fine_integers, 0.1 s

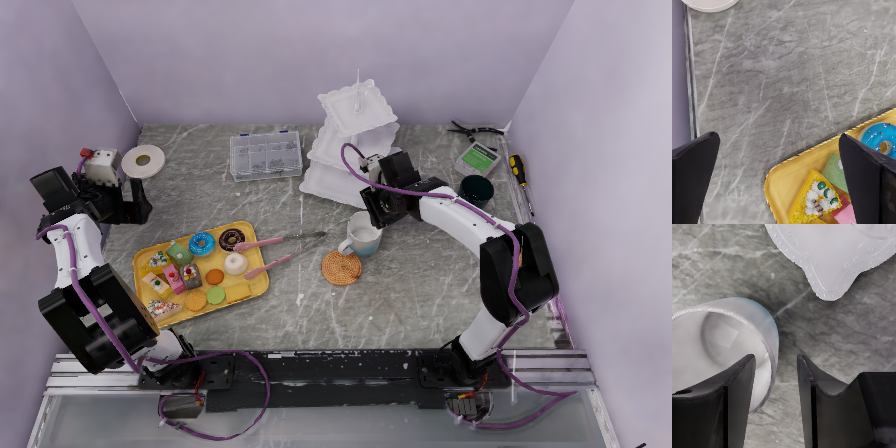R 351 -130 88, 46 30 -83, 53 -85 -1, 34. L 342 454 160, 80 -9 -59, -11 -99 1, 90. Camera -183 4 944, 52 -3 -86, -1 -100 2
35127,-12984,8781,-27474,-7935,-8248,3425,34169,45395,15980,27435,-1424,13997,8970

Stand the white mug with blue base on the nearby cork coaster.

35565,-12610,8354,-27467,-7957,-8345,3393,34165,45388,15972,27430,-1423,13984,8969
